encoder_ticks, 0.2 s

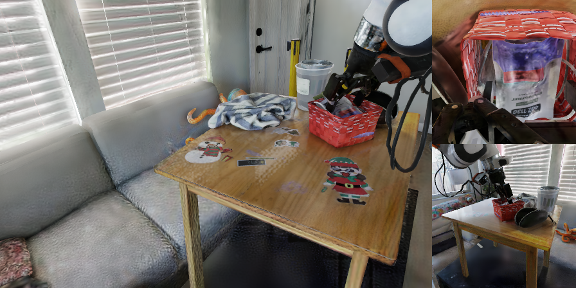R joints -17 -25 13 -152 1 149 13, 474 -44 81, 33 -11 -94, 29 96 -1, 81. Camera 140 595 348, 72 -51 -47, -61 -79 -7
1855,1767,2199,320,2058,3743,2200,81

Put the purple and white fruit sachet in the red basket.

1859,1770,2194,324,2063,3737,2190,81
